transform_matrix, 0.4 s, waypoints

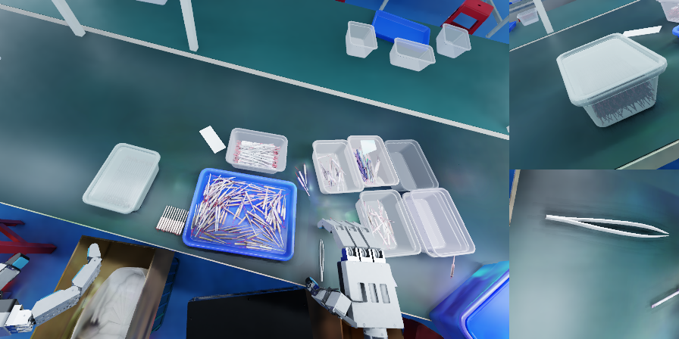R 322 -173 55, 7 11 -99, -75 66 2, 119, tips -101 -41 148, -149 -182 138, -120 -198 136, -93 -218 133. L 391 472 107, 94 -1 -35, -1 -100 1, 107, tips -104 45 145, -136 173 142, -106 187 141, -75 199 139. Camera 348 62 631, 41 -12 -90, -9 -99 10
right matrix: -0.661 -0.747 0.073 0.322 -0.739 0.665 0.106 -0.173 -0.127 0.016 -0.992 0.055; gripper: 0.119; thumb: -0.101 -0.041 0.148; index: -0.149 -0.182 0.138; middle: -0.120 -0.198 0.136; ring: -0.093 -0.218 0.133
left matrix: 0.353 -0.012 0.936 0.391 0.004 -1.000 -0.015 0.472 0.936 0.009 -0.353 0.107; gripper: 0.107; thumb: -0.104 0.045 0.145; index: -0.136 0.173 0.142; middle: -0.106 0.187 0.141; ring: -0.075 0.199 0.139

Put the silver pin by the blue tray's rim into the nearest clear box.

right matrix: -0.643 -0.759 0.104 0.330 -0.756 0.650 0.074 -0.172 -0.124 -0.031 -0.992 0.051; gripper: 0.125; thumb: -0.101 -0.040 0.148; index: -0.151 -0.184 0.137; middle: -0.122 -0.200 0.135
left matrix: 0.353 -0.013 0.936 0.391 0.005 -1.000 -0.015 0.472 0.936 0.010 -0.353 0.106; gripper: 0.109; thumb: -0.103 0.046 0.145
